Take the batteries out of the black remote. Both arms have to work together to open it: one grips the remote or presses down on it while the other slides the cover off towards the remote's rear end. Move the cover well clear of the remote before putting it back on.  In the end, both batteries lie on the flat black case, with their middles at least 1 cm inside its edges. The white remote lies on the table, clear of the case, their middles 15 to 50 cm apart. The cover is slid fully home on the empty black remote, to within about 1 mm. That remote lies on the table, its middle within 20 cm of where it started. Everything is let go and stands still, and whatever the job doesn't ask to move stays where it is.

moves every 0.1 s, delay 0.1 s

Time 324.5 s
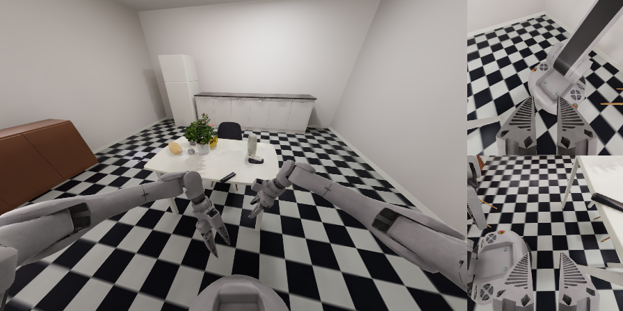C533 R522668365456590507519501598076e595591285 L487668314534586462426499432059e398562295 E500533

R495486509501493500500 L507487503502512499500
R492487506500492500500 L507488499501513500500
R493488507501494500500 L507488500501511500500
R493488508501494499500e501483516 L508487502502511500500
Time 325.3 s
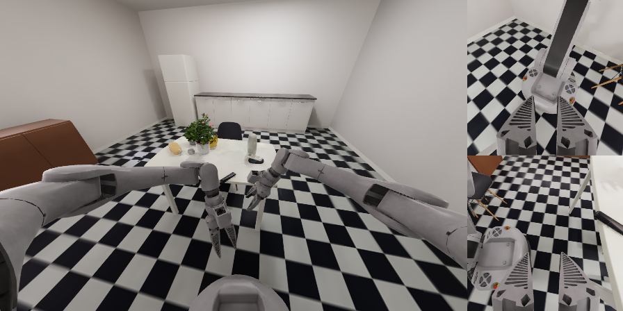C533 R516660368456590499500501600076e594581296 L492661310520586453408500460059e410550310 E500533

R492488506501493500500e498483514 L507489498501511500500
R493489507501493500500e498480516 L508488498501512500500e523480515
R493482512502493500500 L507489496501513500500e527479515
R493484509501493500500 L509489500502512499500
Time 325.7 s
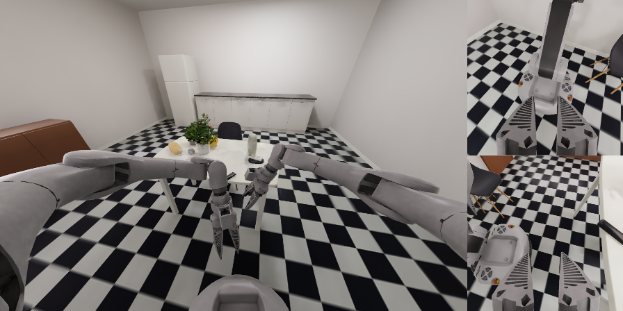C533 R514656370457590495490501600076e592576301 L495658307512586451403500477059e419544315 E500533

R492488506500493500500 L509489499501512500500
R492489507501492500500e493482515 L507490494500513500500
R492489506501493500500e495480514 L507490496501512500500
R496486510502497500500 L504494499501506500500e516486505
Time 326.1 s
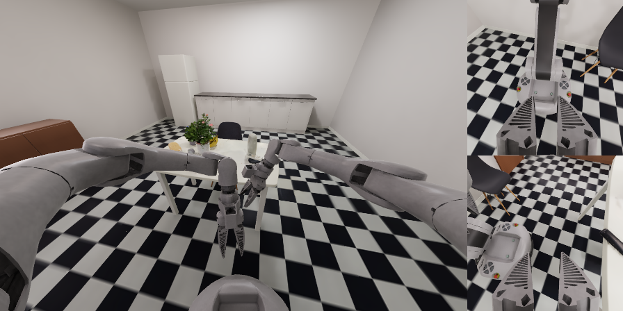C533 R511653371458590490480501598076e589572305 L498654305504587450400501493059e427539319 E500533

R498493505 L501497501e508491502
L500498503
hold
hold
